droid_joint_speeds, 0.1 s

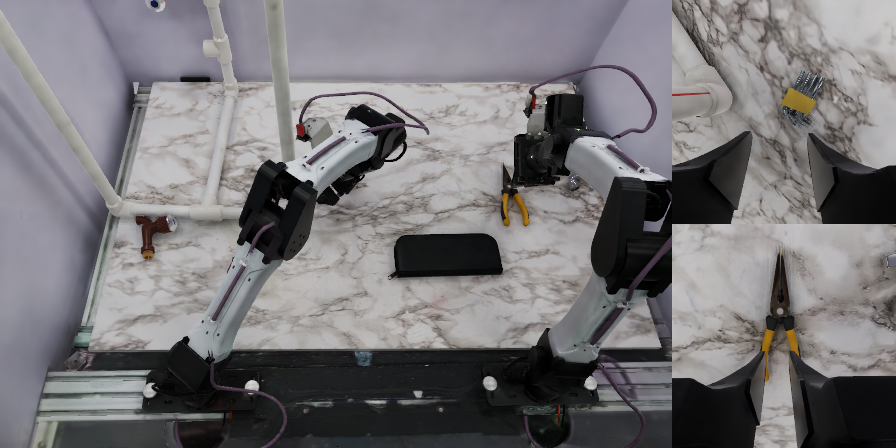R joints -6 103 71 -27 -2 -5, 411 -337 80, 51 0 -86, 1 -100 0, 24. L joints -39 144 131 -85 -38 -96, 407 78 58, 30 55 -77, 83 -56 -8, 55. Camera -193 82 942, 50 -2 -86, -2 -100 1

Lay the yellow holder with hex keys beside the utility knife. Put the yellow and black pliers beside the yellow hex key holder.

[0.00, 0.00, 0.00, 0.00, 0.00, 0.00, 0.73, 0.00, 0.01, 0.05, -0.02, 0.01, -0.01, 0.37]
